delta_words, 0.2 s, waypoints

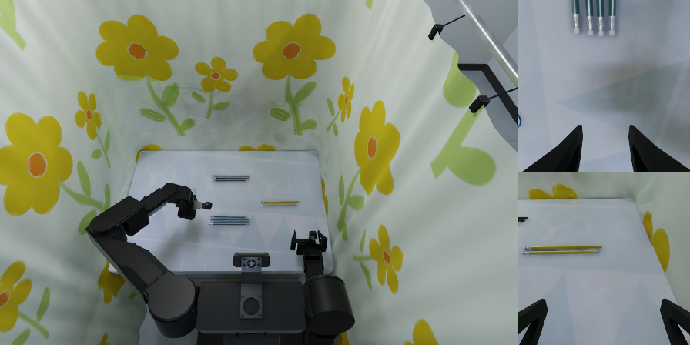R 217 1165 435, 0 35 94, 100 1 0, 99. L -292 1179 526, 0 100 -2, -1 -2 -100, 39. Camera 1269, 1 84 54, 100 -1 0

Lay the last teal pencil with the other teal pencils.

R right 0 tipaway 0 close 1 L left 11 up 5 away 2 tipaway 1 ccw 1 open 2
